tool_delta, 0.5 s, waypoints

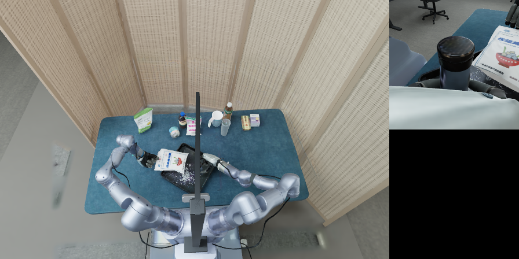R 31 1214 510, -73 49 -47, -52 4 85, 39, tips -18 96 111, -42 132 132, -35 75 73, -49 70 65, -64 71 56. L -212 1238 584, 95 26 17, -30 92 26, 0, tips 3 101 98, 31 115 139, 37 66 97, 46 70 74, 63 69 66. Camera 1351, 0 84 54, 100 0 0

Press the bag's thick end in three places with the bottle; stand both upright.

R419440427489502507461t500500501i500499500 L405477420443517515499t500500501
